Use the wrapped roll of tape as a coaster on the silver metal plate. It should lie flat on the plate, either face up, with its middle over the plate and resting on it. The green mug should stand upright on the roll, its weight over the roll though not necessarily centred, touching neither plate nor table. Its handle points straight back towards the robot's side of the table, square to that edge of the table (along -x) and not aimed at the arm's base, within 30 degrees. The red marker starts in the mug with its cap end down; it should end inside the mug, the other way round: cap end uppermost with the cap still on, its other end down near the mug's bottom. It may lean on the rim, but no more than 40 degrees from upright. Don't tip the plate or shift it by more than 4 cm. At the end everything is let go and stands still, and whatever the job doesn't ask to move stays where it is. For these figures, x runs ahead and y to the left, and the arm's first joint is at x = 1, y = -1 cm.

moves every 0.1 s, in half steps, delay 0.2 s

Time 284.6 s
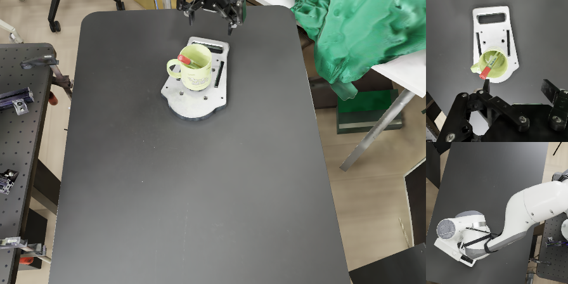C564 R504671403500600500595500470088e404559357

hold
hold
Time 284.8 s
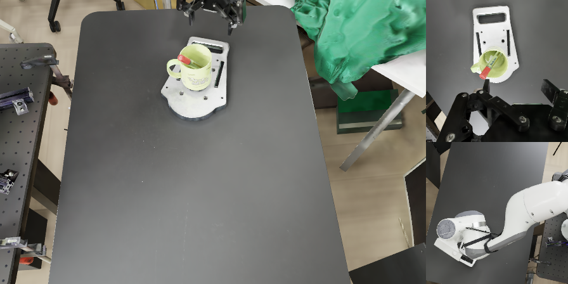C564 R504671403500600500595500470088e404559357

hold
hold
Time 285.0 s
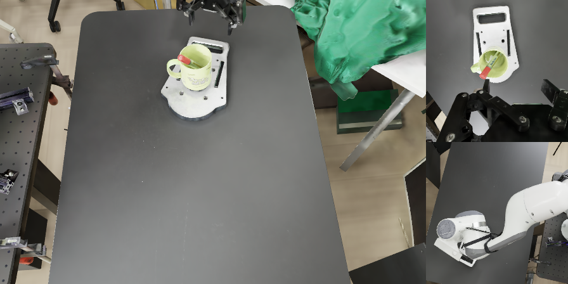C564 R504671403500600500595500470088e404559357

hold
hold
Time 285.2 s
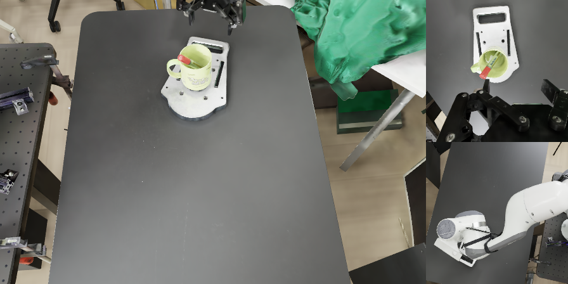C564 R504671403500600500595500470088e404559357

done
